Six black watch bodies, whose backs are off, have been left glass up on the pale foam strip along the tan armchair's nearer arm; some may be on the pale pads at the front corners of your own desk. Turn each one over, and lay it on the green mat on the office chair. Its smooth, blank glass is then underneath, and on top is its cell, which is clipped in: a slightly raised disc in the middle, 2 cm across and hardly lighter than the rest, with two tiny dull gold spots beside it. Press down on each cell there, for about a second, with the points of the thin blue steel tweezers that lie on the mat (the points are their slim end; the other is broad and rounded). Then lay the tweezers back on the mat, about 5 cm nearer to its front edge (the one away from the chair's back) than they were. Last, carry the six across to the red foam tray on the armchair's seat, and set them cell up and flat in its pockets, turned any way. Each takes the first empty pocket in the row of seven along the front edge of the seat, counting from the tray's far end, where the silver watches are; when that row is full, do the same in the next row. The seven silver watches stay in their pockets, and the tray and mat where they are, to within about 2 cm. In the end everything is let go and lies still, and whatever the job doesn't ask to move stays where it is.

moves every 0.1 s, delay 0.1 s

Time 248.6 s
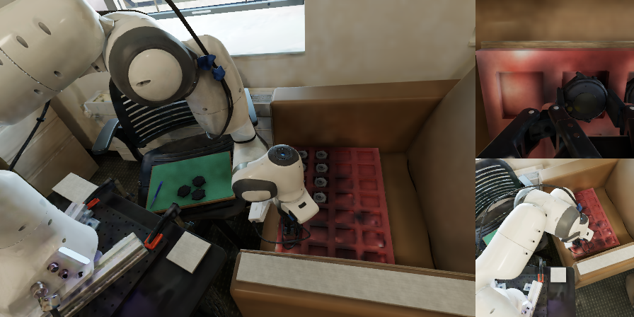C545 R508704365502600501523499597046e457540356

hold
hold
hold
hold
hold
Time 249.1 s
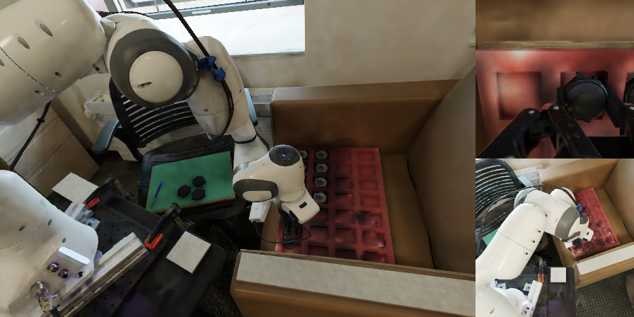C545 R508704366501600501523499597046e457541355

hold
hold
hold
hold
hold
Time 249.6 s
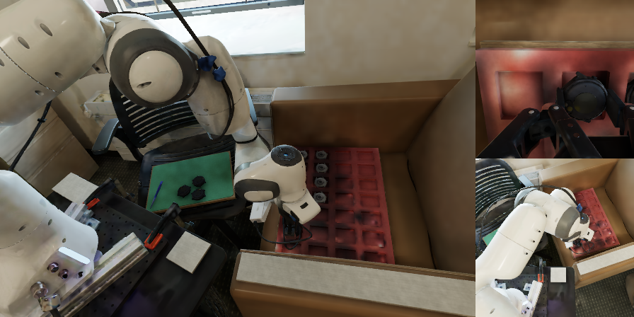C545 R508704365500600501523499597046e457541355

hold
hold
hold
hold
hold
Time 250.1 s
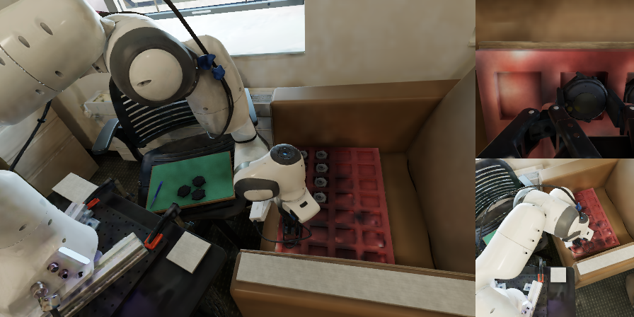C545 R508704366500600500523500597046e456541356

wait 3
R499500500500500500514
R499499500500500500511
R499499500500500500511
R499499500500500500505
R499487500
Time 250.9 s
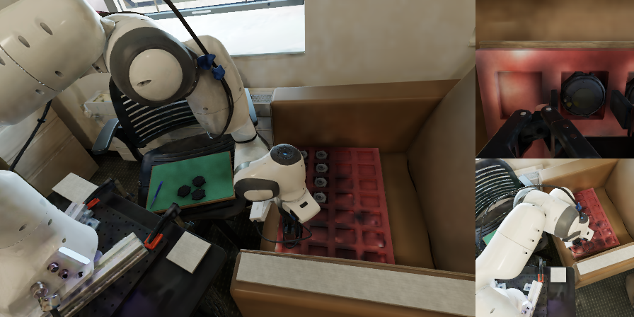C545 R508704366500600500523500597057e456540356

R499475500
R487460506500499500512
R474446511500498500512
R461453517500497501514
R452463521500497500505
